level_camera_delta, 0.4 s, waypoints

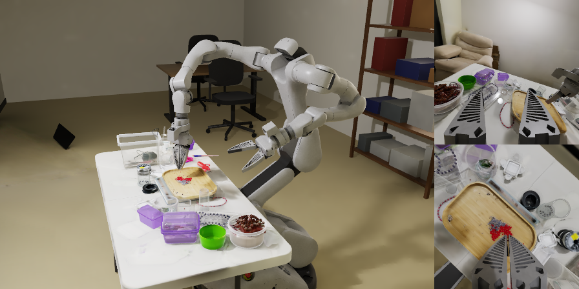R -178 765 1785, -5 99 -9, -90 -1 44, 2. L 82 637 1555, -88 37 -30, -42 -29 86, 119. Camera 856, 0 34 94, 100 0 0

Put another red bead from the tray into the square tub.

R532499339470505515498 L500500500500500500499
